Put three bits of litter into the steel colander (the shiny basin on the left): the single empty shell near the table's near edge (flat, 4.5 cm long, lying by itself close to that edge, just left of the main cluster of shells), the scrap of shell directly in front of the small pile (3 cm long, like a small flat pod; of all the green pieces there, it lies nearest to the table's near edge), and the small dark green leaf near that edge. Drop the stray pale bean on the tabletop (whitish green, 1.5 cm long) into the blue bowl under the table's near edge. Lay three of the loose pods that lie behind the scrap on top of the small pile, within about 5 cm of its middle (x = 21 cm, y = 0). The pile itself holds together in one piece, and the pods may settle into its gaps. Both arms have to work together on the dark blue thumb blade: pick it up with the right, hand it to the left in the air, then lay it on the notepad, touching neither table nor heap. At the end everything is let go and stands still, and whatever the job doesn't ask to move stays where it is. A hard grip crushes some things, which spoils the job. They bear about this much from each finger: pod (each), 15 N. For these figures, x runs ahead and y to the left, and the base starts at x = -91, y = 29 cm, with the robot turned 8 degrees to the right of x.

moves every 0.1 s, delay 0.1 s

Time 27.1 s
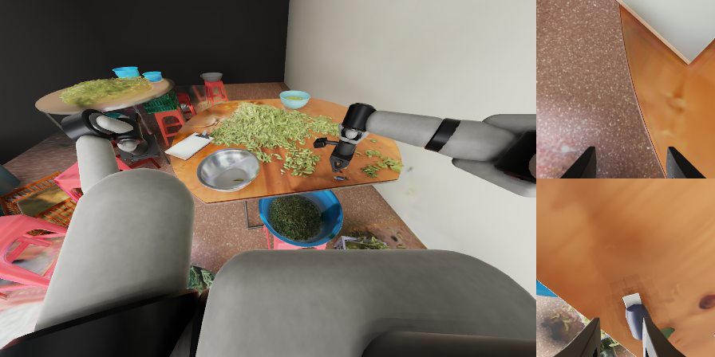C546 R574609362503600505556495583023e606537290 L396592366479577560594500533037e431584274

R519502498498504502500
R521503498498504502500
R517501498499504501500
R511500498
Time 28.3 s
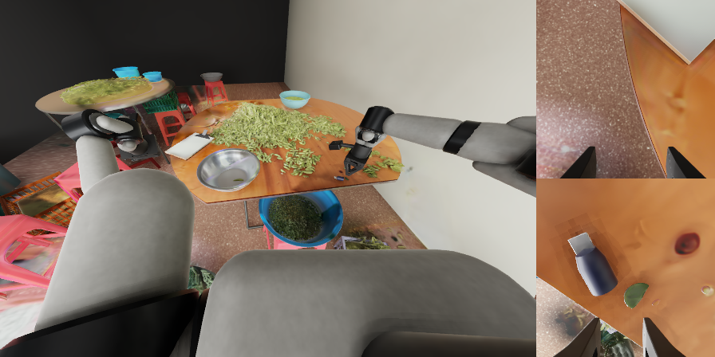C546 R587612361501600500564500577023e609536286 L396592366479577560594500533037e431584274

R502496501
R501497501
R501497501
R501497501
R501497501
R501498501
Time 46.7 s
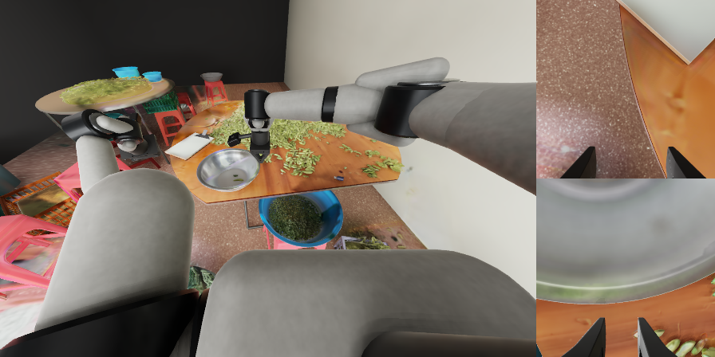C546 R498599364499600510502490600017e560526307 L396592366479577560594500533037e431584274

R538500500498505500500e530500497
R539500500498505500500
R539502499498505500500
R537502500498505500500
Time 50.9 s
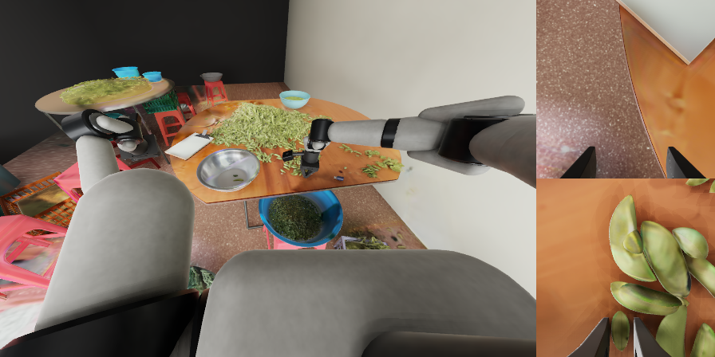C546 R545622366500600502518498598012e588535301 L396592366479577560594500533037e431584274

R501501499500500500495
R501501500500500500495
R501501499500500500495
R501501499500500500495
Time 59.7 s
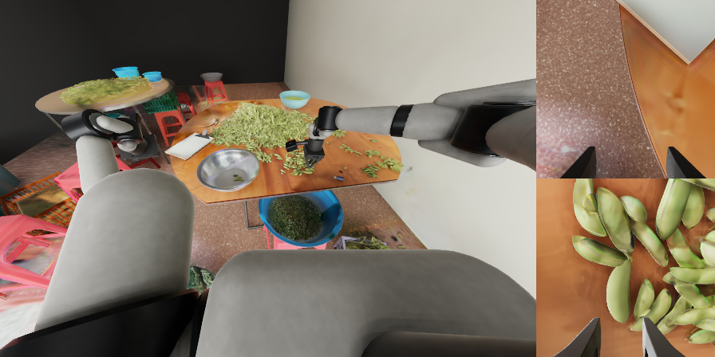C546 R547614372500600503508497600022e588531300 L396592366479577560594500533037e431584274

R497519497
R502511500
R503507501
R501503500500501500489
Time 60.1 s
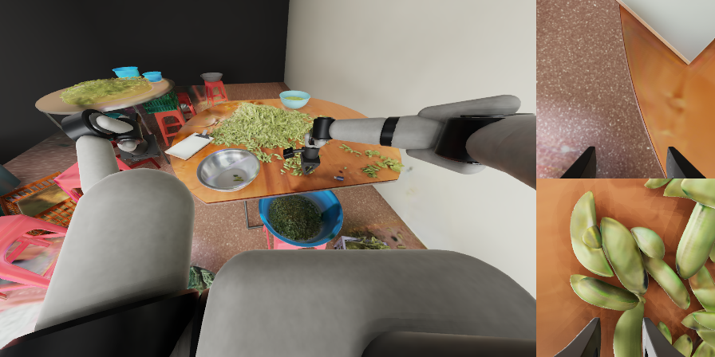C546 R546621371500600503509498600022e587535301 L396592366479577560594500533037e431584274

R500501499499501500489
R500499500500500500494
hold
hold
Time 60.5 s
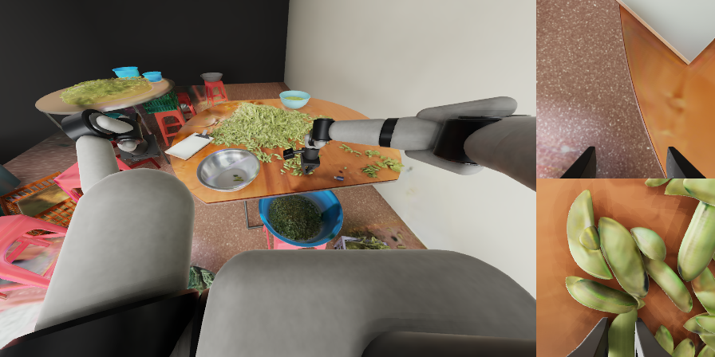C546 R546622371500600502510498600014e587535301 L396592366479577560594500533037e431584274

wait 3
R501490501
R501481501
R499473499
R501466499
R502478499
R502491499
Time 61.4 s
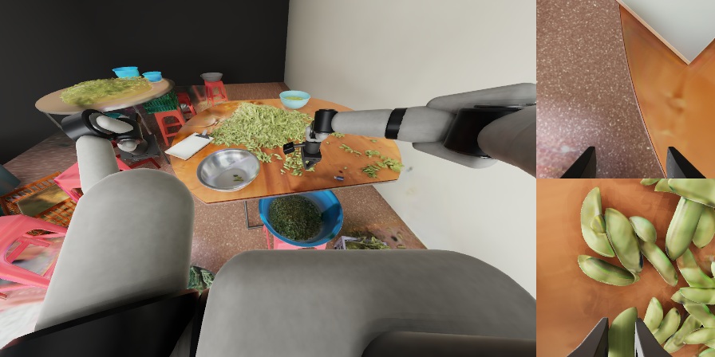C546 R546613372500600503508497600014e588531300 L396592366479577560594500533037e431584274

R501498497
R500500496
R500500496
R500500497
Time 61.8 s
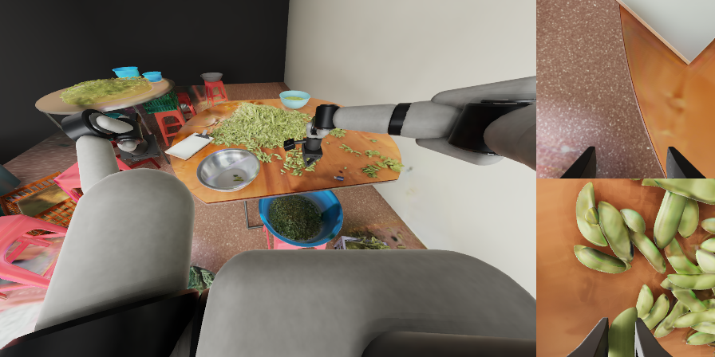C546 R546611372500600504509496600014e588530300 L396592366479577560594500533037e431584274

hold
hold
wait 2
R500497512505496500500
R501496524510492500500
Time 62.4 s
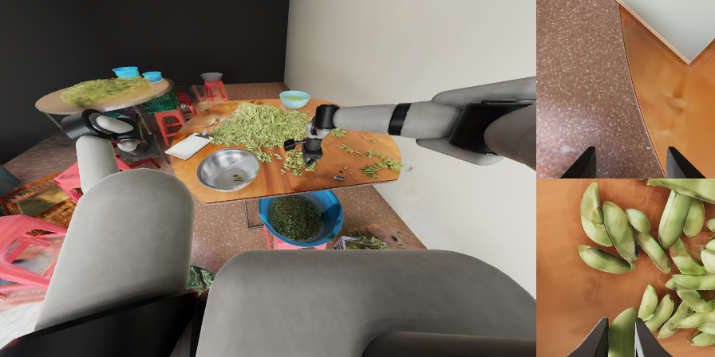C546 R546611372500600503509497600014e588530300 L396592366479577560594500533037e431584274

R502495533514489500500
R504494534515489500500
R504494534515489500500
R503496533515489500500
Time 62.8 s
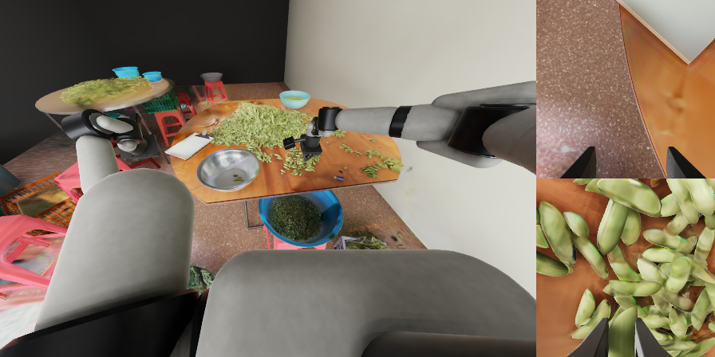C546 R545610382498598520493480598014e588531300 L396592366479577560594500533037e431584274

R502500531512492500500
R502503529508494500500
R502506527504497500500
R495508523502498501500
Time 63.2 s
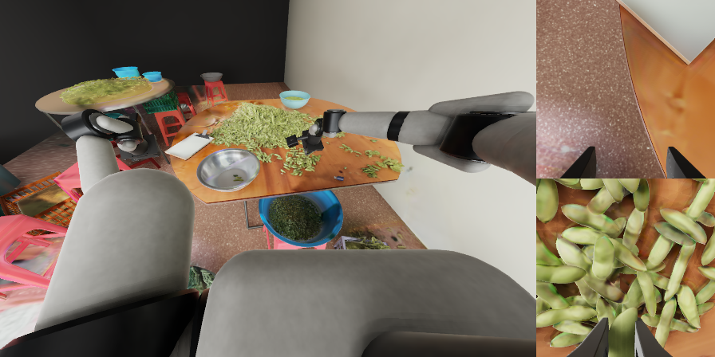C546 R549611394496594533485467593014e588535301 L396592366479577560594500533037e431584274

R493509513
R495510504
R496505502501498500508
R498500503501499500508
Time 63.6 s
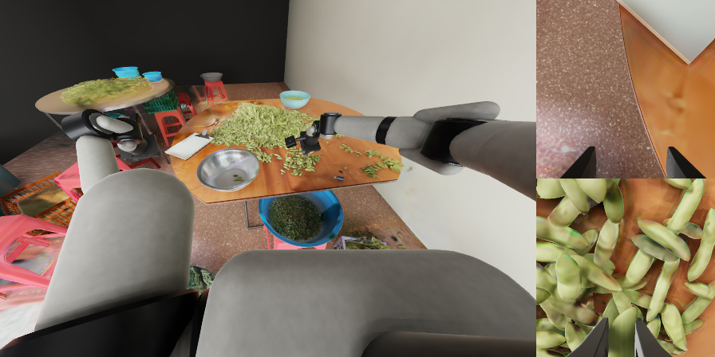C546 R548615398495594533484467593015e584538303 L396592366479577560594500533037e431584274

R498497503501499500505
R498496503
R498496503
R498496503
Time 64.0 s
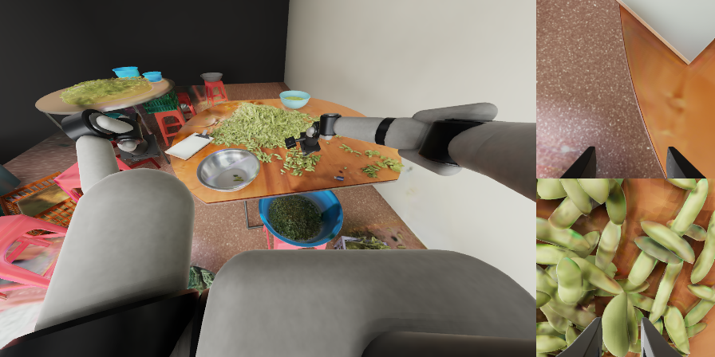C546 R547615398495594533484467593021e584538304 L396592366479577560594500533037e431584274

R497487497498492498500
R497477491495484497500
R497473485494481495500
R502474482495482495500
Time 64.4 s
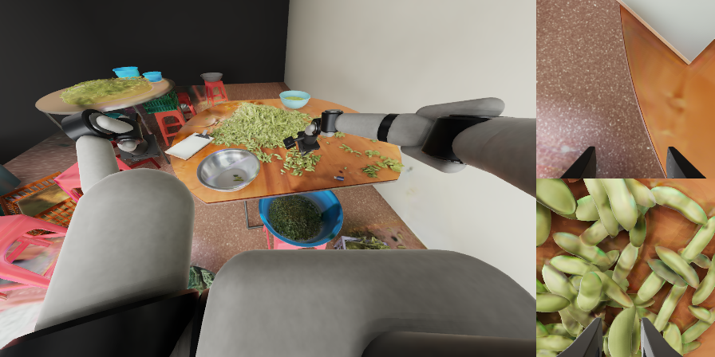C546 R545612395492596527470472591021e585536303 L396592366479577560594500533037e431584274

R497484475493482495500
R496491472493482495500
R496495471493481495500
R496496470493481495500
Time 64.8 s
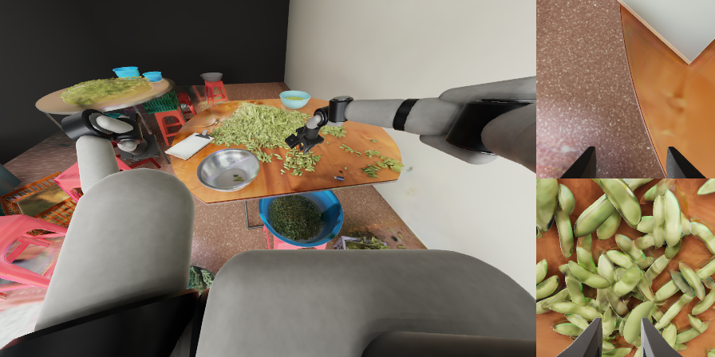C546 R542605386492598517445481582021e588530300 L396592366479577560594500533037e431584274

R497496470493482495500
R495493472494481495500e507496495
R496498473494483495500e506499497
R496502477495486497500
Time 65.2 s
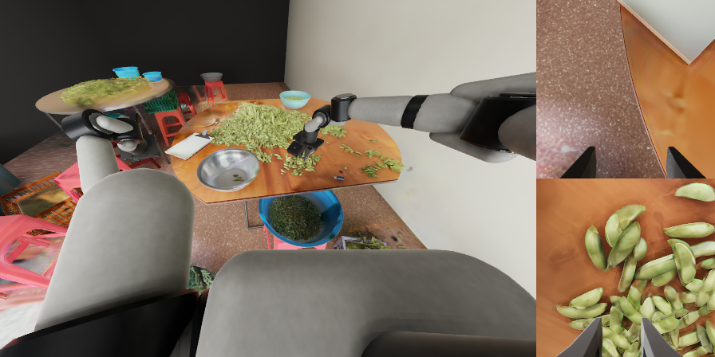C546 R540604374496600506425493565021e590528299 L396592366479577560594500533037e431584274

R499505483496490497500
R502509490497496498500
R502511495
R501512496
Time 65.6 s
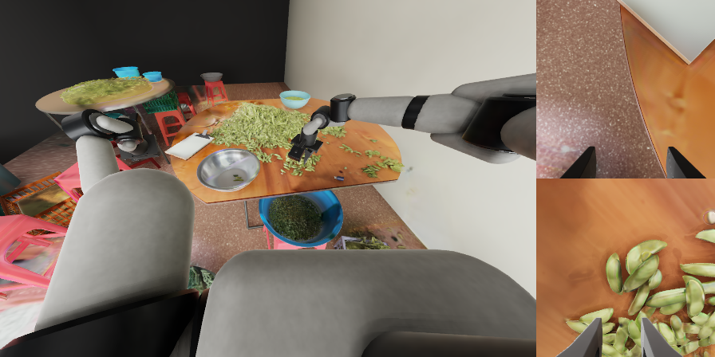C546 R539605369498600502418497557021e590528298 L396592366479577560594500533037e431584274

R500511497
R500509499
R500508499
R500509499
